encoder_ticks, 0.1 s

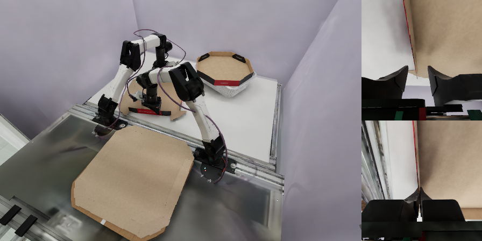R joints 69 126 99 -56 -5 -36, 154 85 18, -5 13 -99, 96 26 -1, 1. L joints -10 146 139 -86 -1 64, 462 255 46, -4 2 -100, -96 -27 4, 50. Camera -439 -318 735, 61 26 -74, 40 -92 0
2831,3481,3171,1407,1989,1638,1,1930,3706,3632,1070,2041,2775,50

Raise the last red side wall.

2831,3481,3171,1408,1989,1638,0,1961,3603,3516,1090,2060,2724,51
